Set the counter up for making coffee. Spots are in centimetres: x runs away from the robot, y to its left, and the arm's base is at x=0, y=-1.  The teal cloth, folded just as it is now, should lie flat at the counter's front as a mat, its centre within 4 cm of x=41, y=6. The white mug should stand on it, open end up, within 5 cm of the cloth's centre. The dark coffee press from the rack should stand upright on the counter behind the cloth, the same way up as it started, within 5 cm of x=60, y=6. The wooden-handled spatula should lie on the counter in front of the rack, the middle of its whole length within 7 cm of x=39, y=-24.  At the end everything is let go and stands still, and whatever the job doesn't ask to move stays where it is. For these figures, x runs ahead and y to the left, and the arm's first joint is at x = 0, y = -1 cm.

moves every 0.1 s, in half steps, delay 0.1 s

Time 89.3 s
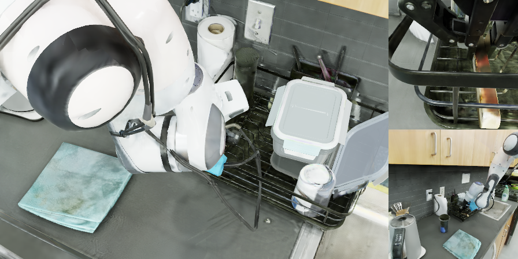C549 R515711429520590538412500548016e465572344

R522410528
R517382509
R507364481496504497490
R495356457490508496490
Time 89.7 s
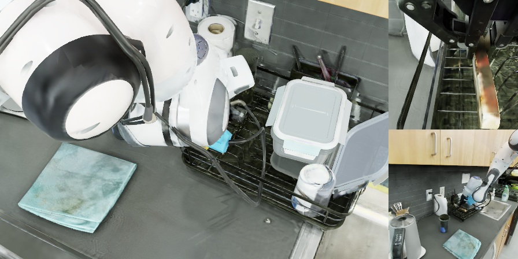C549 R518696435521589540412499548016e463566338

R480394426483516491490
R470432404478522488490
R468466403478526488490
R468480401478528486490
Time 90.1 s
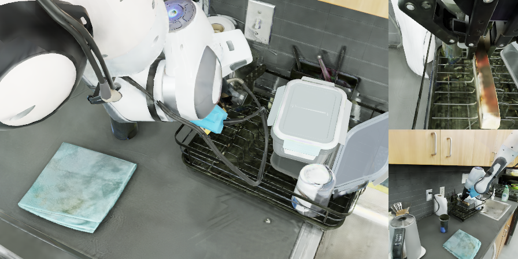C549 R516683425528591530417507555016e453555332

R474484400476530484490
R481486410479528482490
R483484408479530482490
R483484406479532480490
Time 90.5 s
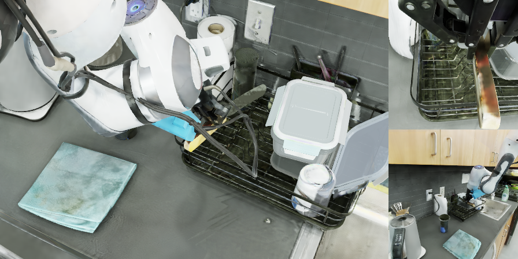C549 R511682412537591516426519564016e442548331

R486484413481530481490
R482488412479530480490
R481494408477530478490
R485496418481526481490
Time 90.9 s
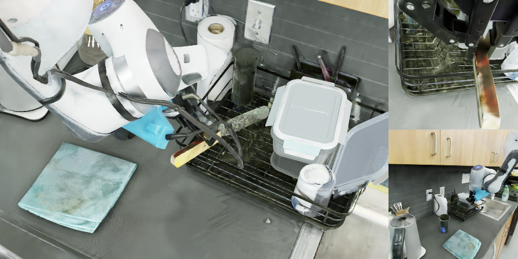C549 R507681398545589499438532572016e435545329

R483504418481526479490
R484510416479526478490
R485512422481524479490
R482520426481524479490
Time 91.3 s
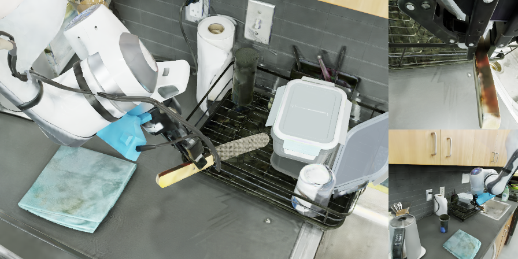C549 R503684385550585483451544575016e431543328

R484526426480526476490
R483530430480524476490
R487548445483522479490
R491568458485518481490
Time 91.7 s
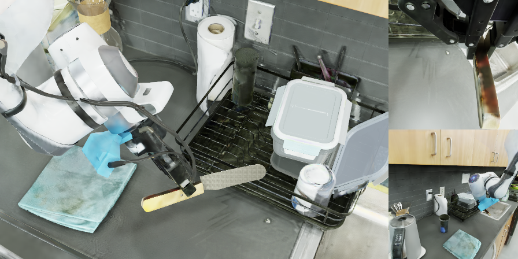C549 R498687373553578467466555576016e431544330

R496584465485518481490
R503572480488512486490e540546578
R512580500492508487490e545556585
R522586512494504487490
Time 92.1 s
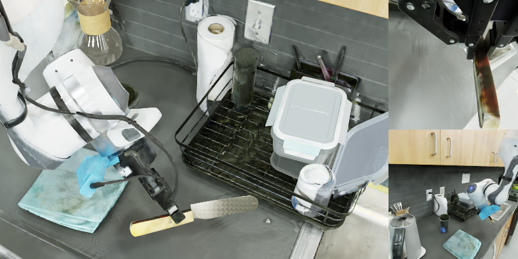C549 R493697366553573457475561575016e435549338

R526594516494504487490
R528584515494502489490
R528582517495502491490
R527574519495500491490
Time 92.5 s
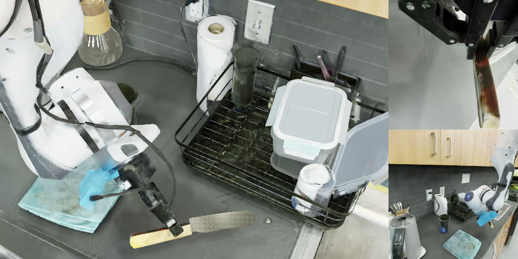C549 R493708365554571454479564574016e439555347

R527566521497500491490
R525558520497500491490
R525552520499498492490
R525544518499498492490
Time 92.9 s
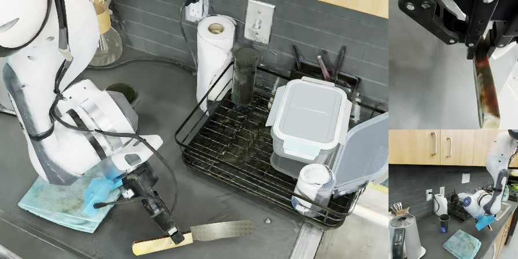C549 R494715366553570452481565573016e443561352

R523540518499498492490
R521538518499498492490
R521536518499496492490
R520536515499496492490
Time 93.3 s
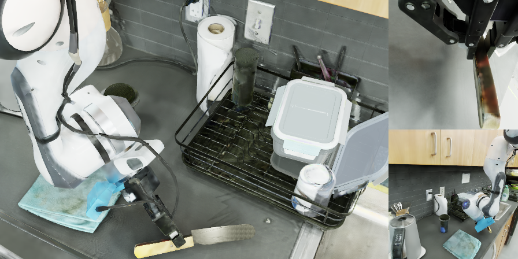C549 R494718366553569451482566573016e444564355

R520532515499496492490
R520526515501496494490
R520520515501496494490
R520516515501496494490
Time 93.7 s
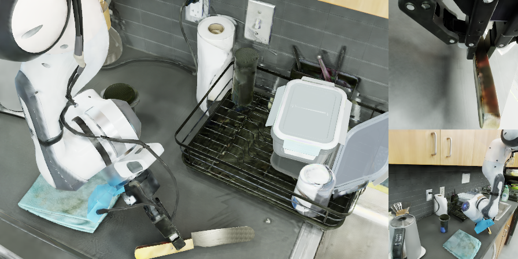C549 R494720366554568451482566573016e445566357

R520516515501496494490
R520516515501496494490
R516516513
R509512508
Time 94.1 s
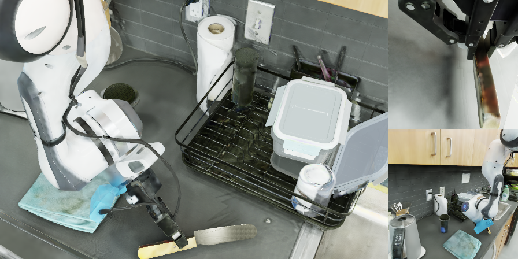C549 R496721367556568452483566573016e445567357

R503508505
hold
hold
R498496500
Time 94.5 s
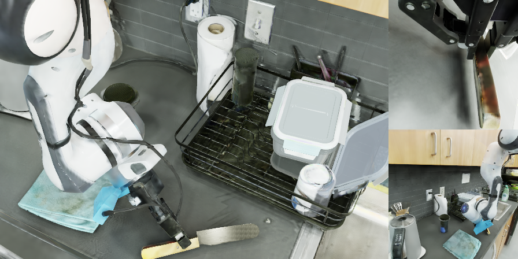C549 R497723368556567452483567573016e446569359

R498496500
R498496500
R498496498
R498496498
R498496498
R500496498
R500496498
R500496498
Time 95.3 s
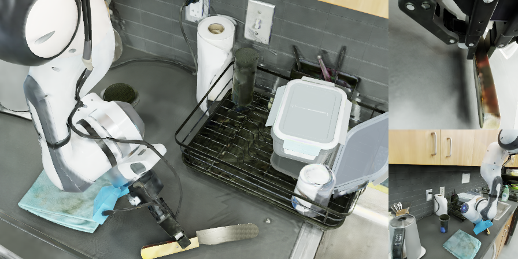C549 R497723368556567452483567573016e446569358

R498496500
R498496500
R498498498
R496498497
R497498495
hold
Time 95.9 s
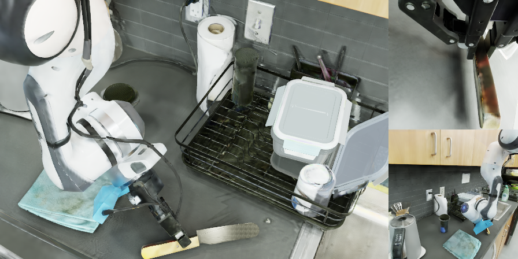C549 R497722368556567452483566573016e446568358

hold
hold
hold
R502502502500500500514
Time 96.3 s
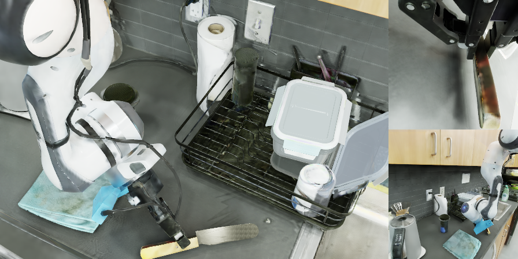C549 R497722368556567452483566573016e446568358

R502502502500500500512
R502502502500500500512
hold
hold
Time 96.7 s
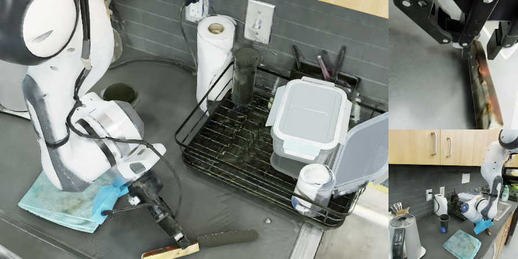C549 R497722368556567452483566573028e446568358

hold
hold
hold
hold
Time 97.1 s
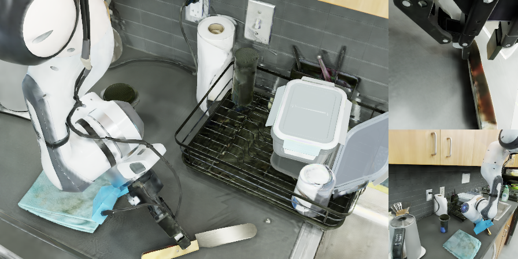C549 R497722368556567452483566573028e446568358

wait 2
R485488518
R470476535
R465434537
R466394531
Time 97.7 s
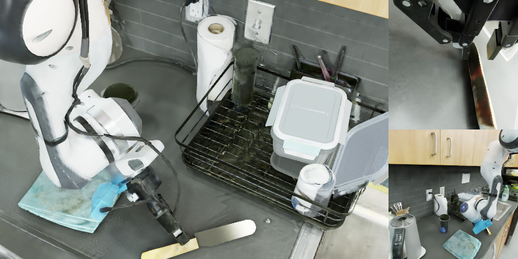C549 R495720371557567453483566573028e445565356

R502378512511494506512
R532374491522486514512
R553396472531482519523
R567420463537478522514
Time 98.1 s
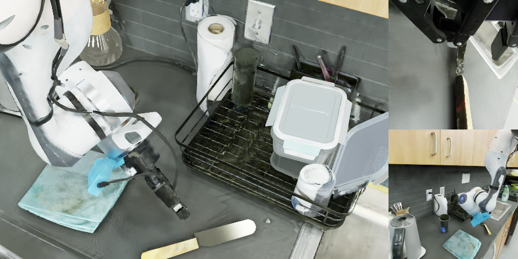C549 R499704376558572461478560577040e440556347

R551448462531482519513
R546458467531480519518
R544462479534478518513
R535468488528480515510
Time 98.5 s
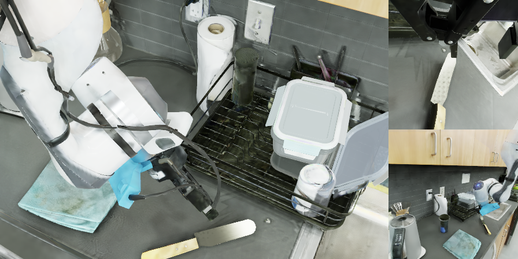C549 R511696372555581480466544583064e440548333

R545464487530482517514
R552462493532480517513
R551464498530480515513
R564462505528482513515
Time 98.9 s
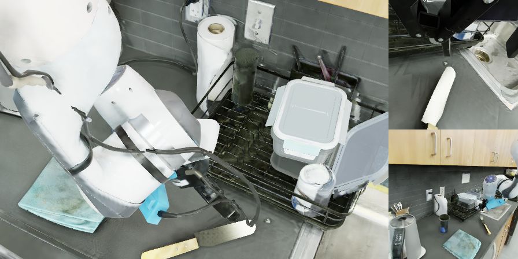C549 R519691369550587497456529585080e441546325

R570462516526482513508
R579462525526480513507
R561476524521486510500
R564484531519488509500
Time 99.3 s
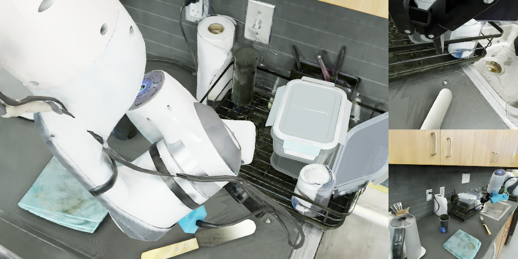C549 R529684370545588511448517584088e444546321

R564490539517490509500
R553494537513492508500
R562490541515490507500
R547494532513492506500
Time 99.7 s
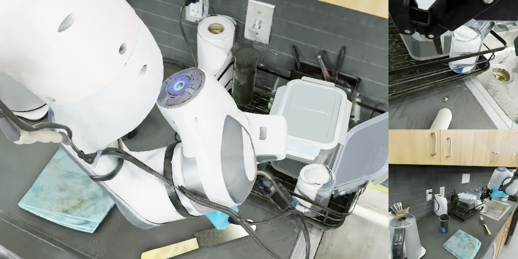C549 R537681374542589517445510583088e448548319

R561490537513492504500
R572492543513494504500
R581492548513494506500
R572498543511496506500
